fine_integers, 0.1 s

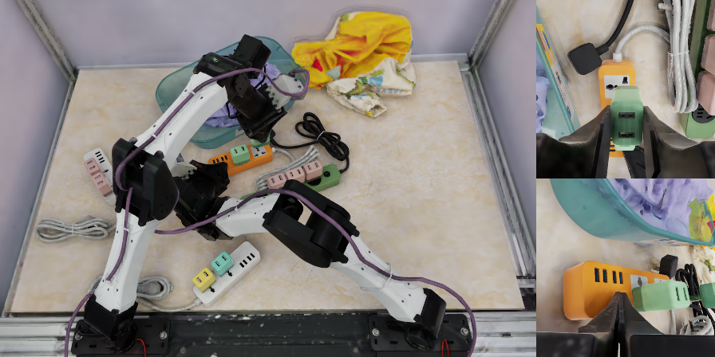R 389 113 47, 97 -5 -23, 14 -66 74, 0. L 429 8 121, 15 -43 -89, -93 -36 1, 26. Camera -171 -41 951, 50 4 -87, 0 -100 -5
38928,11257,4671,19411,8250,14988,0,42912,785,12138,23248,-15833,5466,2631

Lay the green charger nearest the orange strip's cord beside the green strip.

38426,10844,3289,19376,8674,14581,0,43071,810,13293,23077,-15738,5750,0
